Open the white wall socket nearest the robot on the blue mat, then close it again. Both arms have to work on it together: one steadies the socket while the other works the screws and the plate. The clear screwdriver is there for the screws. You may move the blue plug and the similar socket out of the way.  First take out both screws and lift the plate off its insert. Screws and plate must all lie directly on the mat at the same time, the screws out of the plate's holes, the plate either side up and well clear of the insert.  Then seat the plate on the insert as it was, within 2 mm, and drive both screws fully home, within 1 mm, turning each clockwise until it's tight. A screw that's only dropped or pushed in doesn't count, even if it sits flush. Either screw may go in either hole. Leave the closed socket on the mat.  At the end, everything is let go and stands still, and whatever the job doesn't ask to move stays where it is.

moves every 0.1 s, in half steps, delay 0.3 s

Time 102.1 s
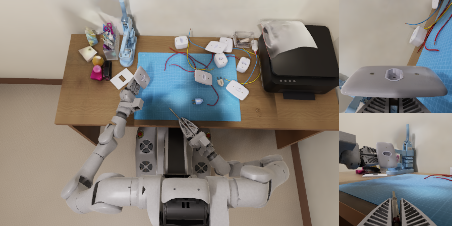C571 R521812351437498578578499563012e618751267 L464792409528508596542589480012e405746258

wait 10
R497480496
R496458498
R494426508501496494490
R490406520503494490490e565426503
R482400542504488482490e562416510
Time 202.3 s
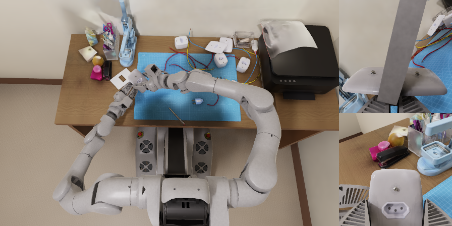C571 R463787398434566537555508583084e591714326 L462794402545516588568557455012e400740256

R500500500500500500495
R500500500500500500495
R500500500500500500495
R500500500500500500505
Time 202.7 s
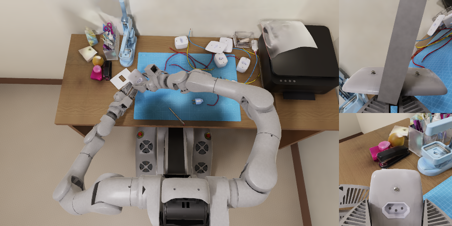C571 R463787398434566537555508583083e591714326 L462794402545516588568557455012e400740256

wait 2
R502498501
R503496499
R503496499
R503494499
R504492497
R504492497
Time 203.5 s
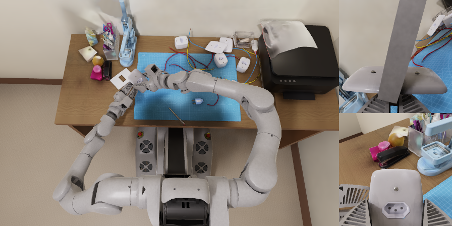C571 R463787398434566537555508583083e591714326 L462794402545516588568557455012e400740256

R505490498
R506488496
R508484497
R508480497
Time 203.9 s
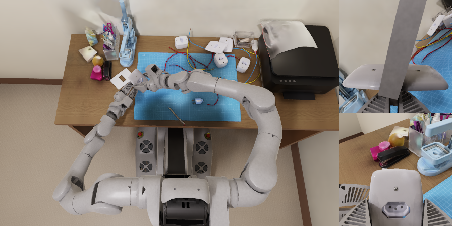C571 R464786397434566537555508583083e592713326 L462794402545516588568557455012e400740256

R504484500
R499490502
R497494501
R497494501
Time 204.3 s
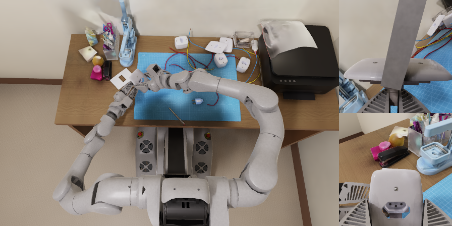C571 R466784397435566537555508583083e594712326 L462794402545516588568557455012e400740256

R497494501
R497494501
R497496501
hold
hold
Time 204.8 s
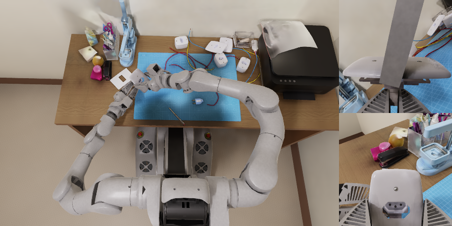C571 R466784397435566537555508583083e594712326 L462794402545516588568557455012e400740256

hold
R505492498
R509486495
R519474493
R527466491
R547476489498494490500
